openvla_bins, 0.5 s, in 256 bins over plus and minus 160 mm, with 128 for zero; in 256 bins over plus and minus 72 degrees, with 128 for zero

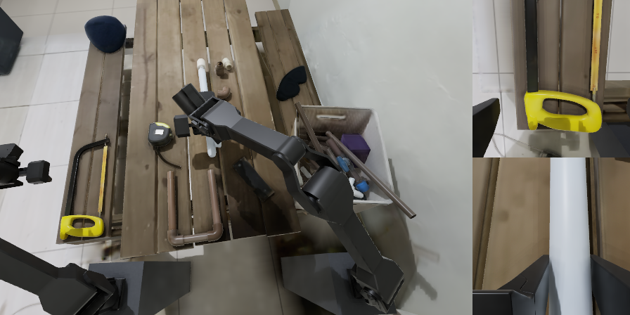R -90 -108 725, -16 -17 97, 98 -12 14, 20. L -623 74 711, 1 32 95, 99 -14 4, 84. Camera 655, 0 -41 -91

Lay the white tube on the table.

129 133 138 127 129 128 0 128 128 128 128 128 128 254
